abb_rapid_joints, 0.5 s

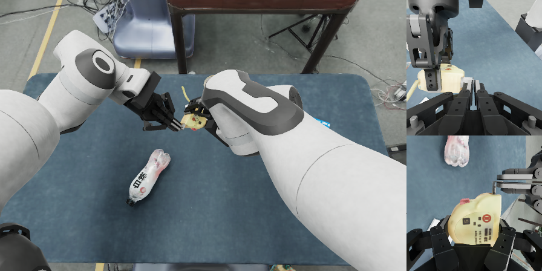R joints 9 13 12 -125 73 148 114, 568 35 193, 24 66 -71, 24 67 70, 61. L joints -8 14 8 -114 -45 103 86, 524 92 226, -24 -67 -70, -94 34 0, 3. Camera 219 -8 868, 40 2 -92, 4 -100 -1
T_ROB_R: MoveAbsJ [9.2,12.7,12.0,-125.3,72.9,148.3,113.7], vmax, fine, tool0;
T_ROB_R: g_MoveTo 60.5;
T_ROB_L: MoveAbsJ [-8.0,14.4,8.0,-114.3,-45.4,103.5,86.3], vmax, fine, tool0;
T_ROB_L: g_MoveTo 3.3;

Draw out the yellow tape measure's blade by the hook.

T_ROB_R: MoveAbsJ [9.1,12.7,12.0,-125.3,72.9,148.3,113.7], vmax, fine, tool0;
T_ROB_R: g_MoveTo 20.3;
T_ROB_L: MoveAbsJ [-7.1,4.9,9.0,-127.4,-43.8,105.5,89.5], vmax, fine, tool0;
T_ROB_L: g_MoveTo 0.5;
